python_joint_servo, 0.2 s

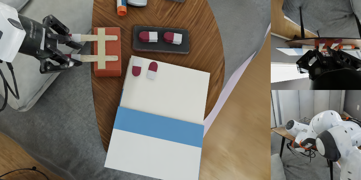R joints 15 4 -38 -124 -49 137 95, 534 -324 51, 9 -63 -77, 99 14 0, 41. Camera 299 -480 629, 27 0 -96, 10 -99 3
arm.servo_j([0.265, 0.070, -0.662, -2.157, -0.864, 2.395, 1.652])
arm.gripper.move(0.041)

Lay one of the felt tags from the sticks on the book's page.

arm.servo_j([0.265, 0.060, -0.663, -2.179, -0.869, 2.410, 1.657])
arm.gripper.move(0.042)
